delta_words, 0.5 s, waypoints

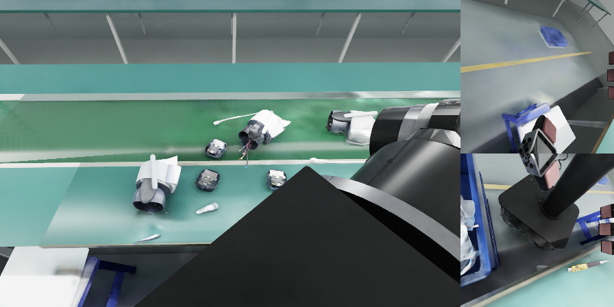R 327 849 176, -65 13 -75, -56 59 58, 105, tips -34 87 164, 34 200 219, 28 224 193, 29 244 163. L -661 682 -72, -36 65 66, 86 -4 51, 117, tips -33 -92 163, 54 -218 212, 49 -244 186, 46 -262 154. Base. Head -40 52. Camera 908, 0 78 62, 100 -1 0

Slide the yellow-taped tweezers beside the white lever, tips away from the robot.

R right 4 down 20 near 1 tipaway 0 close 1t500500500i500500500m500500500r506499499 L right 0 tipaway 0 open 1t500500501i501500500m500500500 B500500500 E500501
